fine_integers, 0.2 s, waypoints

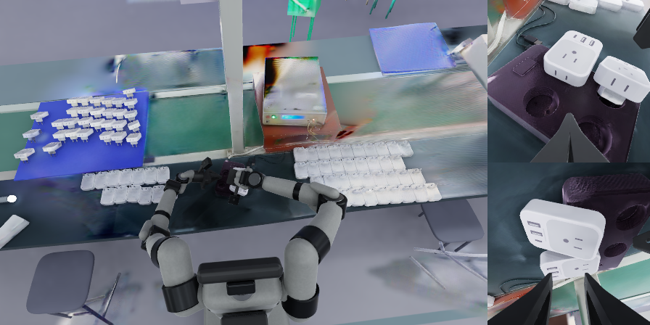R 496 -16 114, 43 1 -90, 30 94 15, 29. L 548 78 63, 13 -89 -44, -97 -21 15, 0. Camera -138 -11 1255, 54 -2 -84, -7 -100 -2
49611,-1633,11400,4633,26661,1132,2879,54846,7786,6259,17474,-12781,9483,0

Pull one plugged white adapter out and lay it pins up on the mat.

49290,-1672,10828,4852,26653,2123,6986,55025,7489,6504,17633,-13360,9772,0
